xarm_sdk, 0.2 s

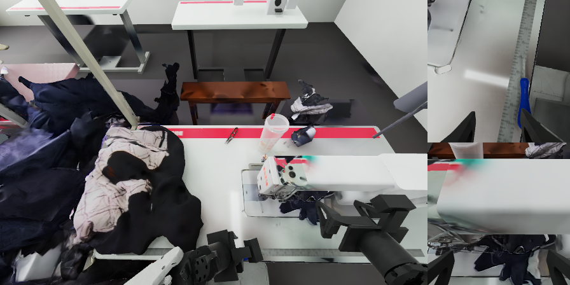R 368 -257 217, 80 -2 -60, -2 -100 0, 89. L 273 -19 76, 13 -56 -81, -98 -21 -1, 42. Camera 305 41 622, 51 2 -86, 1 -100 -2
right.set_servo_cartesian([367.8, -257.2, 216.7, 179.6, -53.1, -0.6])
right.set_gripper_position(844)
left.set_servo_cartesian([273.3, -19.2, 76.3, -179.3, -35.4, -78.0])
left.set_gripper_position(399)

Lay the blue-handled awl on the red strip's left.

right.set_servo_cartesian([366.8, -255.2, 215.7, 179.6, -53.1, -0.6])
left.set_servo_cartesian([235.7, -25.4, 61.2, -180.2, -34.2, -81.1])
left.set_gripper_position(417)
